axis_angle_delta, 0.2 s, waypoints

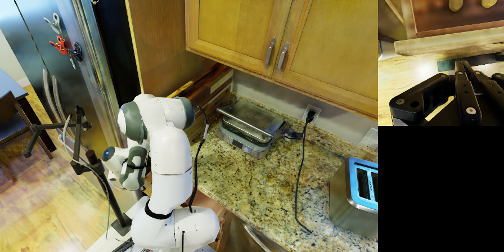R 159 381 -48, 25 -15 -96, -16 -98 11, 0. Camera -203 -220 1051, 55 45 -70, 62 -78 -1

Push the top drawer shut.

position: 1.9 0.8 -2.3; rotation: -0.20 -0.96 0.20 2.3; gripper: 0.0
